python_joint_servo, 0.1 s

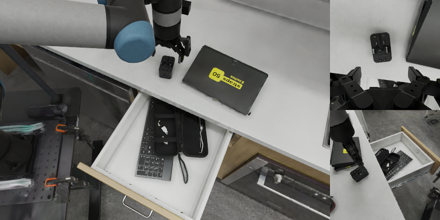R joints -171 -72 91 -109 -90 -58, 574 223 116, 0 1 -100, 92 -40 0, 85. Camera 531 -243 653, 4 45 -89, 100 -8 0
arm.servo_j([-2.990, -1.259, 1.585, -1.898, -1.569, -1.007])
arm.gripper.move(0.085)

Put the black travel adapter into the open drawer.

arm.servo_j([-2.947, -1.203, 1.574, -1.941, -1.569, -1.101])
